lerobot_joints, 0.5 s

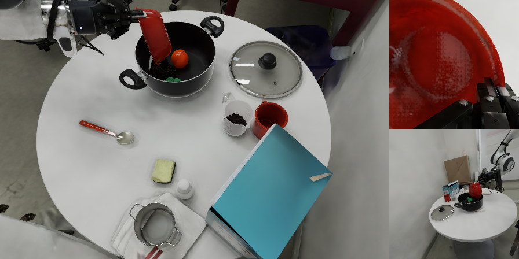R joints -59 46 32 -120 65 116 -64, 549 -13 243, 37 91 -18, 7 16 98, 4. Camera 1065 -239 674, -36 28 -89, 61 79 0
{"j1.pos": -59.1, "j2.pos": 46.4, "j3.pos": 31.8, "j4.pos": -119.6, "j5.pos": 64.9, "j6.pos": 116.3, "j7.pos": -64.1, "grip.pos": 5}

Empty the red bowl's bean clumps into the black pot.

{"j1.pos": -49.9, "j2.pos": 28.7, "j3.pos": 35.6, "j4.pos": -127.5, "j5.pos": 66.1, "j6.pos": 133.9, "j7.pos": -51.3, "grip.pos": 0}
